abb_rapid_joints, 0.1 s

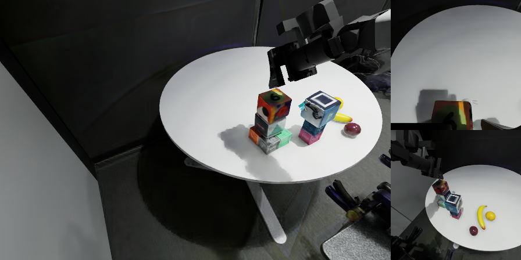R joints 12 123 98 -16 10 9, 557 98 266, 75 -1 -66, -3 -100 -1, 74. Camera 150 541 654, 66 -23 -72, -42 -90 -9
MoveAbsJ [12.2,123.3,98.1,-16.4,10.0,9.4], vmax, fine, tool0;
g_MoveTo 73.9;

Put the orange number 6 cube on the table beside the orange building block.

MoveAbsJ [12.5,125.7,98.6,-16.4,10.7,9.8], vmax, fine, tool0;
